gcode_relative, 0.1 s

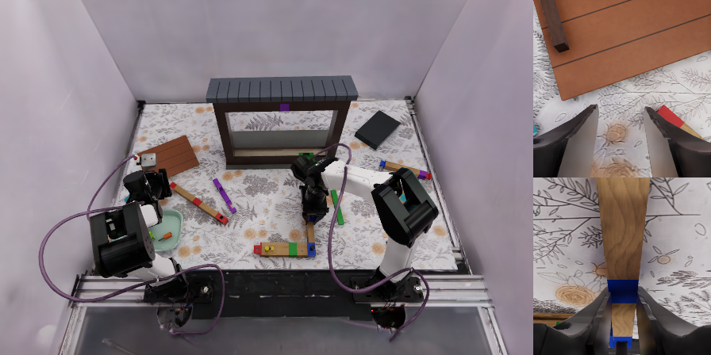R 215 -97 25, 1 6 -100, -1 -100 -6, 20. L 349 411 45, 88 12 -47, 13 -99 -2, 39. Camera -179 23 949, 51 2 -86, 0 -100 -2

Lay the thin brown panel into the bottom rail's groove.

T1 G91 G1 X0.0 Y0.0 Z0.0 A0.0 B0.0 C0.0 S0.0
T2 G91 G1 X15.8 Y14.3 Z-4.6 A0.0 B-2.0 C4.6 S39.3
